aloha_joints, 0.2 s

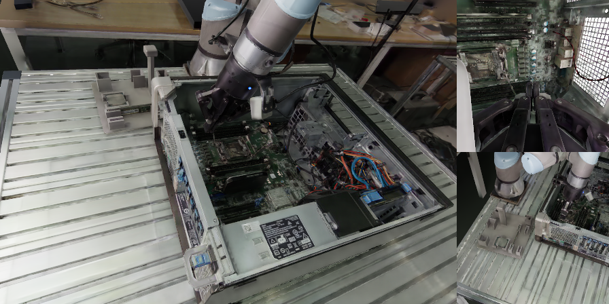R joints 57 -101 139 -131 -105 -32, 323 -131 104, -11 -25 -96, -2 -97 26, 0. Camera 699 -318 486, -56 38 -73, 36 91 20
[1.000, -1.762, 2.423, -2.286, -1.839, -0.552, 0.00]

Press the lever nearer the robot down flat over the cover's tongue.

[0.998, -1.767, 2.425, -2.287, -1.841, -0.553, 0.00]
